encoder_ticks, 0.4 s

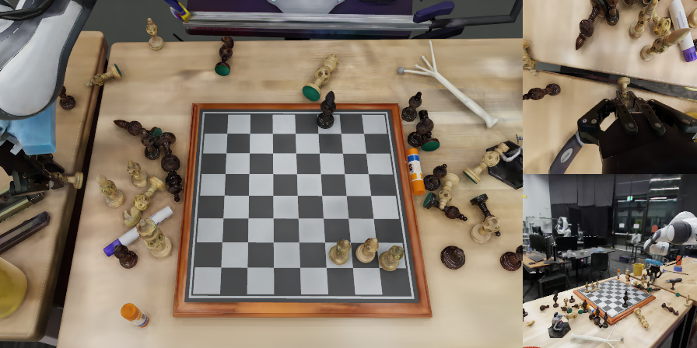R joints -35 42 -11 -80 16 112 30, 525 -449 20, -2 19 -98, 99 16 1, 21. Camera 862 -104 693, -45 0 -89, 0 100 -1
1648,2528,1928,1143,2234,3324,2387,21

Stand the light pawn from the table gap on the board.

1744,2361,1873,1019,2148,3387,2465,0
